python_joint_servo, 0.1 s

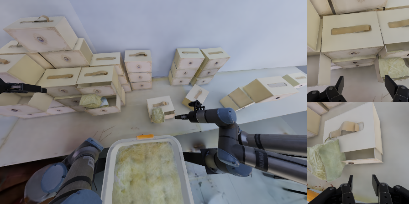R joints -27 -66 -150 -20 89 57, 299 -207 168, 28 48 -83, 15 -88 -46, 42. L joints -42 -52 -110 -87 70 44, 364 547 433, 48 2 -88, 1 -100 -2, 81. Camera 89 17 785, 49 -6 -87, -5 -100 4
right.servo_j([-0.479, -1.150, -2.619, -0.357, 1.546, 0.997])
right.gripper.move(0.042)
left.servo_j([-0.725, -0.904, -1.925, -1.516, 1.224, 0.772])
left.gripper.move(0.081)

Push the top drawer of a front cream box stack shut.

left.servo_j([-0.609, -0.871, -1.958, -1.537, 1.167, 0.872])
left.gripper.move(0.039)
